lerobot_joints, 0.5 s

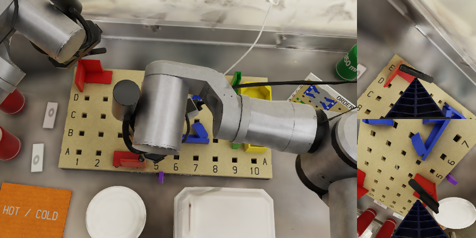R joints -90 -27 64 -94 -76 84 53, 353 80 143, 15 13 -98, -83 -53 -20, 0. L joints -68 49 -39 -74 57 83 12, 563 227 143, 40 3 -92, 64 -72 26, 0. Camera 149 13 857, 34 -2 -94, 5 -100 3
{"right_j1.pos": -89.7, "right_j2.pos": -26.9, "right_j3.pos": 64.0, "right_j4.pos": -93.9, "right_j5.pos": -76.0, "right_j6.pos": 84.1, "right_j7.pos": 53.2, "right_grip.pos": 0, "left_j1.pos": -68.3, "left_j2.pos": 48.5, "left_j3.pos": -39.4, "left_j4.pos": -74.4, "left_j5.pos": 56.9, "left_j6.pos": 83.3, "left_j7.pos": 12.1, "left_grip.pos": 0}

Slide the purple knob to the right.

{"right_j1.pos": -94.6, "right_j2.pos": -28.0, "right_j3.pos": 62.7, "right_j4.pos": -98.7, "right_j5.pos": -79.5, "right_j6.pos": 88.9, "right_j7.pos": 42.8, "right_grip.pos": 21, "left_j1.pos": -60.4, "left_j2.pos": 63.8, "left_j3.pos": -30.7, "left_j4.pos": -97.1, "left_j5.pos": 67.7, "left_j6.pos": 90.9, "left_j7.pos": 6.4, "left_grip.pos": 0}
